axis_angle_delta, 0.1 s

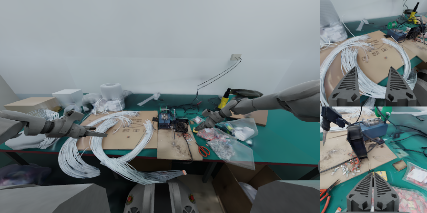R 474 -315 33, 26 50 -82, 89 -46 0, 1. L 333 419 144, 61 -36 -71, -50 -87 0, 119. Base. Camera -129 24 586, 88 -2 -47, -2 -100 1

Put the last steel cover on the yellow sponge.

right position: -0.1 0.0 -0.4; rotation: -0.05 0.12 0.99 0.1; gripper: 0.0
left position: 0.0 0.0 0.0
